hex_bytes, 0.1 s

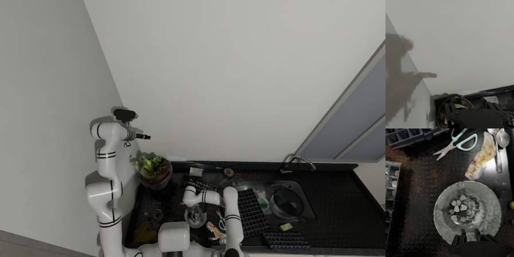R -7 1175 337, 0 100 -1, -15 -1 -99, 23. L -271 663 581, 8 79 61, 98 3 -17, 62. Camera 1255, 1 72 70, 100 -1 0

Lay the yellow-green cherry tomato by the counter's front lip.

8027F07F580E7FE803A16800800800800800800000
